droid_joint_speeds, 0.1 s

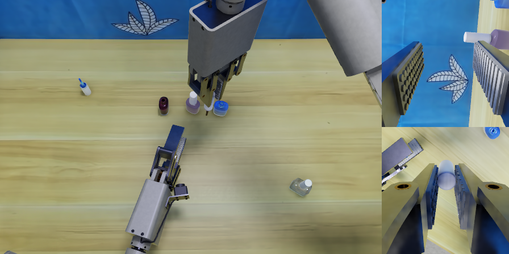R joints -13 89 76 -43 42 116 -3, 520 -101 227, -16 5 -99, 60 -79 -13, 13. L joints 25 105 23 -77 20 96 -44, 474 -41 120, 95 -31 -8, -10 -8 -99, 40. Camera 271 -55 777, 33 -2 -95, -1 -100 2

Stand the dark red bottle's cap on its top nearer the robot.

[0.00, 0.00, 0.00, 0.00, 0.00, 0.00, 0.00, 1.00, -0.46, 0.06, 0.59, -0.09, -0.14, 0.18, 1.33, 0.48]
